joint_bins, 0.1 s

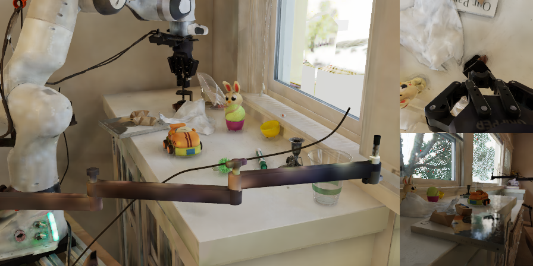R joints 16 25 9 -87 -5 111 20, 624 270 101, -1 -3 -100, -13 99 -2, 34. Camera -326 -1121 515, 56 76 -33, 81 -59 0

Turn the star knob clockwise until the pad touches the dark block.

132 128 122 128 131 128 169 99
